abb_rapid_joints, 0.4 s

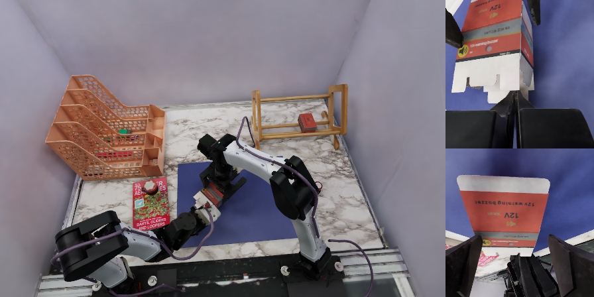R joints 41 119 97 -67 -3 88, 271 -7 71, -3 5 -100, -72 -69 -1, 88. L joints -63 91 16 48 -20 12, 215 43 24, 69 -58 -44, -72 -60 -35, 0. Camera -127 -18 934, 56 -2 -83, -7 -100 -2
T_ROB_R: MoveAbsJ [41.2,119.2,97.2,-67.2,-2.6,87.7], vmax, fine, tool0;
T_ROB_R: g_MoveTo 87.5;
T_ROB_L: MoveAbsJ [-63.2,91.0,15.6,48.0,-20.2,12.4], vmax, fine, tool0;
T_ROB_L: g_MoveTo 0.0;

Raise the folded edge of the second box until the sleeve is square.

T_ROB_R: MoveAbsJ [41.8,118.4,97.2,-64.8,-2.7,88.6], vmax, fine, tool0;
T_ROB_R: g_MoveTo 88.4;
T_ROB_L: MoveAbsJ [-63.4,91.4,15.2,42.0,-19.7,12.1], vmax, fine, tool0;
